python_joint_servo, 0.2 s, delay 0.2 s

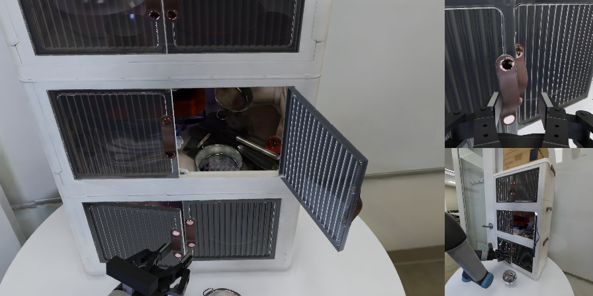R joints -179 -31 99 -230 -129 12, 728 -10 153, 75 -62 -24, -64 -77 -1, 39. Camera 167 -9 947, 73 -13 -67, -18 -98 -1
arm.servo_j([-3.127, -0.545, 1.722, -4.009, -2.249, 0.203])
arm.gripper.move(0.039)

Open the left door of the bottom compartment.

arm.servo_j([-3.093, -0.595, 1.771, -3.902, -2.348, 0.304])
